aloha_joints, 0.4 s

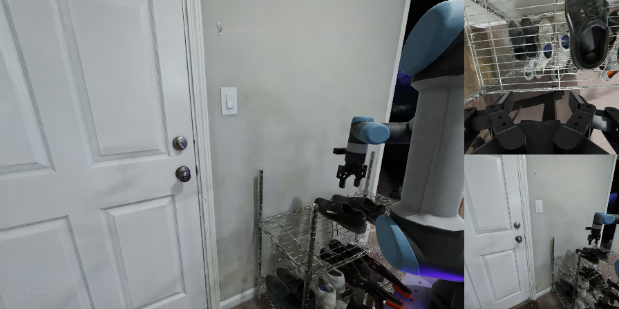R joints -230 -85 121 -122 -86 -32, 399 -243 152, 2 8 -100, -31 -95 -8, 75. Camera 45 625 524, 80 -54 -26, -57 -82 -3
[-4.017, -1.492, 2.104, -2.136, -1.507, -0.564, 0.88]

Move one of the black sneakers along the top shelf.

[-4.099, -1.124, 1.977, -2.354, -1.497, -0.771, 0.76]
